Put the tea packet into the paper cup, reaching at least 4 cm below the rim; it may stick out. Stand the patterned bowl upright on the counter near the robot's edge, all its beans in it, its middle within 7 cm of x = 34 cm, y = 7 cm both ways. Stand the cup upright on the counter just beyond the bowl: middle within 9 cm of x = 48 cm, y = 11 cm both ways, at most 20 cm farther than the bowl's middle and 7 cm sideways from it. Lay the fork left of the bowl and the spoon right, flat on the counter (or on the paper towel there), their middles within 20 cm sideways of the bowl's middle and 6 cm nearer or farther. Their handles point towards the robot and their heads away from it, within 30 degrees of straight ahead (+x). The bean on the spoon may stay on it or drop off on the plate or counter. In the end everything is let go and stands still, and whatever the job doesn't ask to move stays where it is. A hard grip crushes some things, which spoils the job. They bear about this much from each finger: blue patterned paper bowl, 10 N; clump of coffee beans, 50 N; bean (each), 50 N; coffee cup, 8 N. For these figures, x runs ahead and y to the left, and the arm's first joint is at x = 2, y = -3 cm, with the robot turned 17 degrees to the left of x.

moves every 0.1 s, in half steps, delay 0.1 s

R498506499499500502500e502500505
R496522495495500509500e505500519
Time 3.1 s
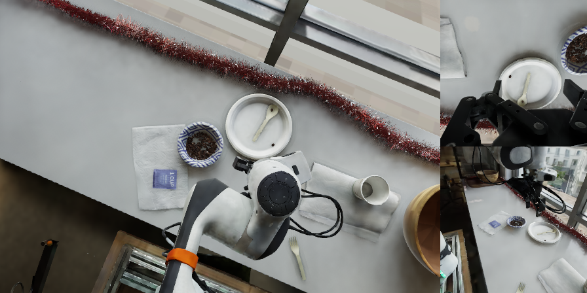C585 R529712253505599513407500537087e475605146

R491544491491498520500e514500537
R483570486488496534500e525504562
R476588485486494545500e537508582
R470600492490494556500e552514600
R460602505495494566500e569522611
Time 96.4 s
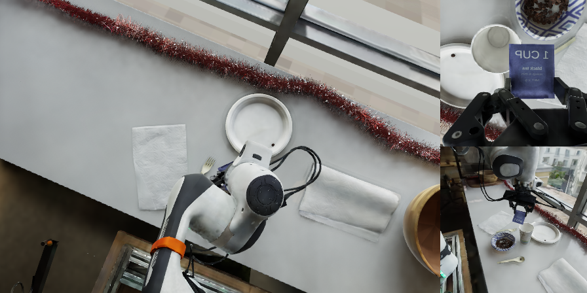C585 R510722253485597518409494460063e473605147

R533476502558508516490
R535476503558508516490
R533478502554508514490
R526482498541508509490
R523486496535508508490
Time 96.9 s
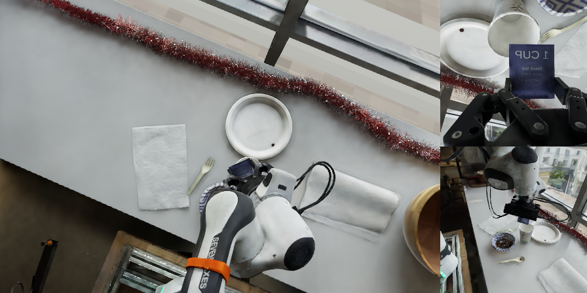C585 R516719255475584549409496460063e476605141

R519486499531508506490
R519488499529508505490
R520490497527508506490
R515492494520508504490
R512492495519506506490
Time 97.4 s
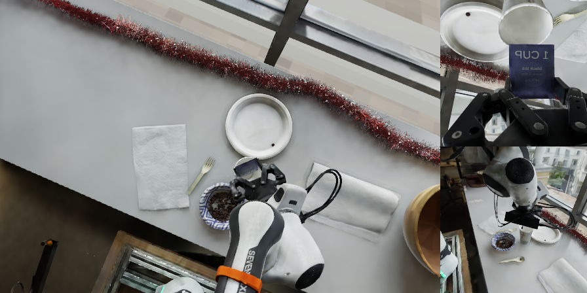C585 R520716257472573563408499461063e479605139

R512492495521506507490
R509494496518506508490
R507496492513506505490
R502500492509504505490
R499502493505504503490
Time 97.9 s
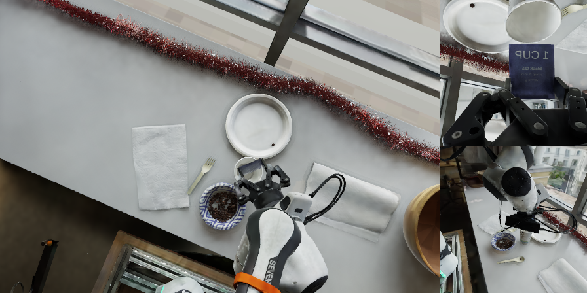C585 R522715257472566569407500462063e480605138

R497502494505504503490
R499502493503504502490
R499502493
R501500494
R500498496
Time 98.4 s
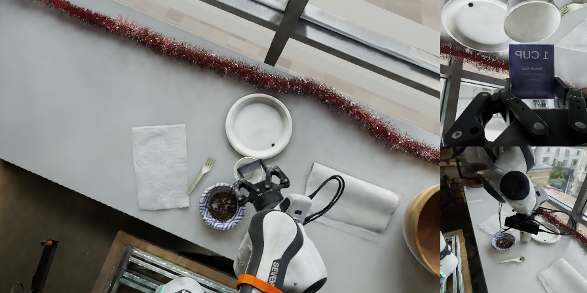C585 R522715256471565571407499463063e481605137

R501498498
hold
hold
hold
hold
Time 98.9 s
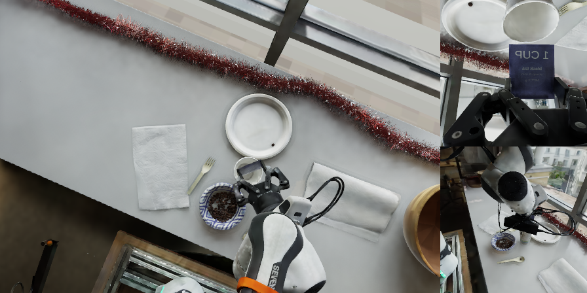C585 R522715256471564571407500463063e481606136

hold
hold
hold
R497530501
R496554503
R497562501
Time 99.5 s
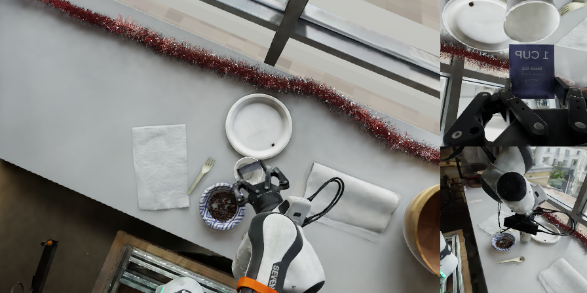C585 R521716256472563572407500464063e481606137

R503570499
R508566502
R510560503
R511552504
R510542506
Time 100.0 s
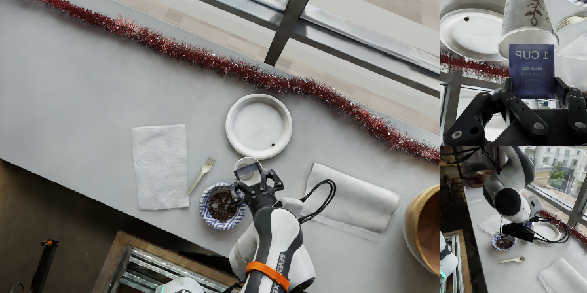C585 R520726255473564572407500464063e483605144

R510532510
R509526512
R508524514
R510522515
R510522515
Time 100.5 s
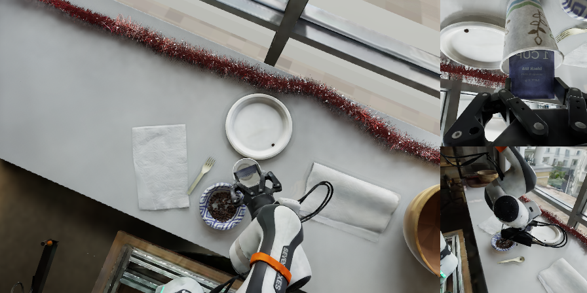C585 R521732254474565571406501465063e484605149

R510516515
R509510517
R509506517
R509502517
R507502516
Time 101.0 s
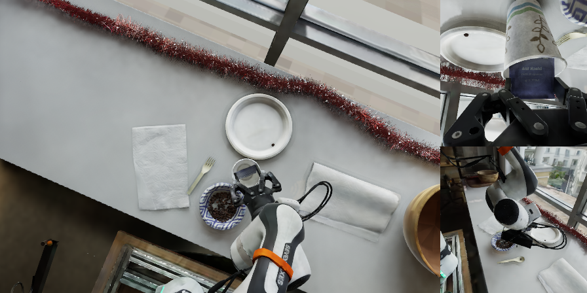C585 R521734253474566571407501465063e484605151

R507502516
R508504514
R507506508
R504504505
hold
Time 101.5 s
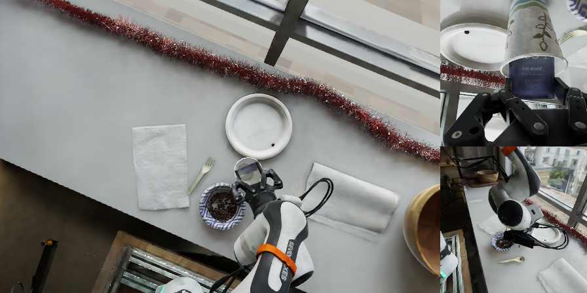C585 R522734255472564571407500463063e485606154

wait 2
R499496497
R499496497
R499496497
R499496497
R499496497
R498496499
R497496498
R497496498
R497496498
R497496498
R497498498
R495500497
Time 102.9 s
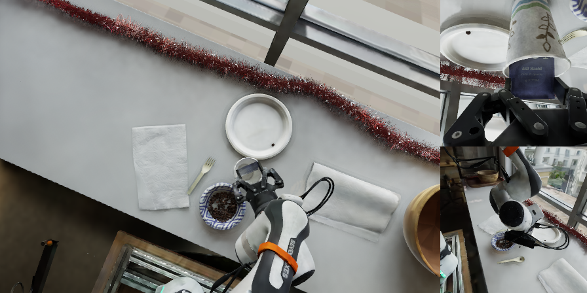C585 R522734256472564571407500464063e485606154

R495502497
R495502497
R497502498500500500514
R498500499500500500511
R500500500500500500511
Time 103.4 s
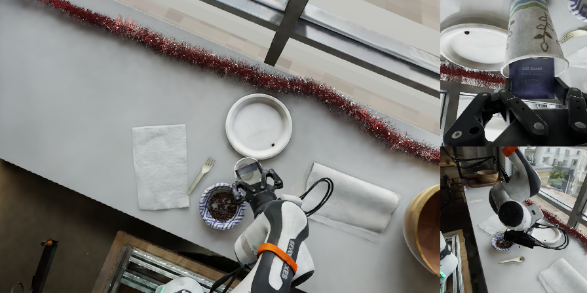C585 R522734255472564571407500464065e485606154

R500500500500500500505
hold
hold
R506452490
R510404478
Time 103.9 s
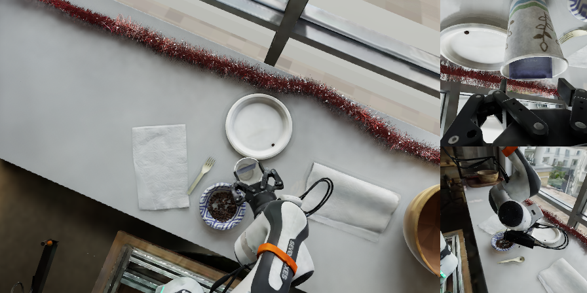C585 R522734255472564571407500463074e485606152

R513362464
R516336454
R511364456
R501402462
R491452475
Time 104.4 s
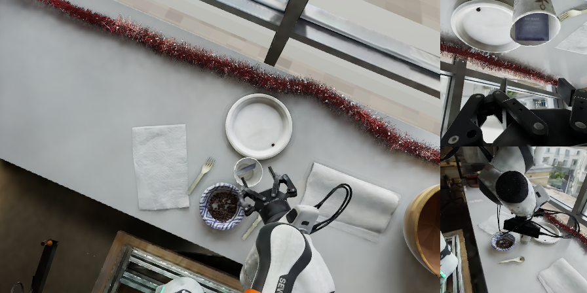C585 R526711251472563572407502463074e478606133

R488486484495502504500
R491504491493500505500
R496510495491500504500
R497510496491500504500
R499508497491502504500
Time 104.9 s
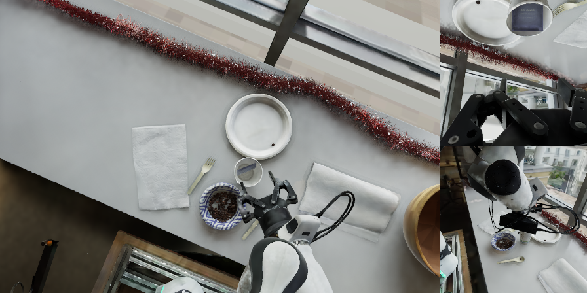C585 R525707249472562573407502463074e475608125

R501506498494502503500
R502504501
R503502502
R503502502
R503502502
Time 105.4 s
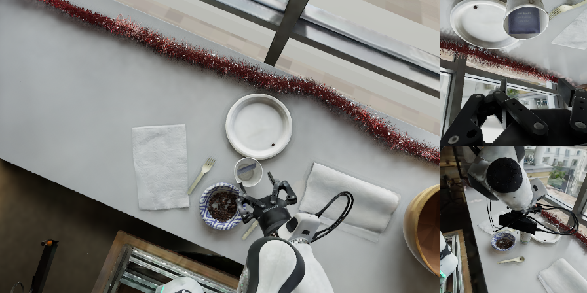C585 R524707248472564572407500464074e475608125

R503500502
R503500502
R503500502
R503500502
R503500502
R503498504
R503498504
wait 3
